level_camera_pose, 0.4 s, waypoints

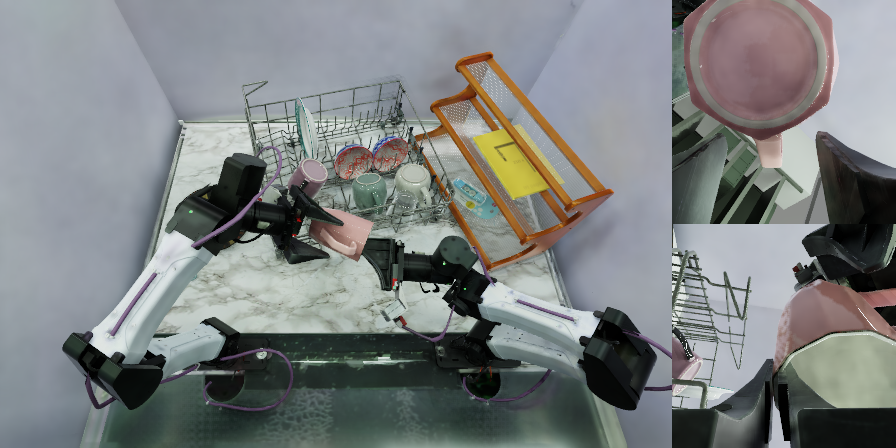R 52 687 336, -100 -1 9, -1 -96 -26, 6. L -8 608 316, 86 50 11, 34 -71 62, 66. Camera 948, 1 87 49, 100 -1 0
R513672334400499509499404474006 L498652329586550511534429562066

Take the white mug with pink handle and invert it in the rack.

R513672334400499509499404474000 L499652328586550511533429562012
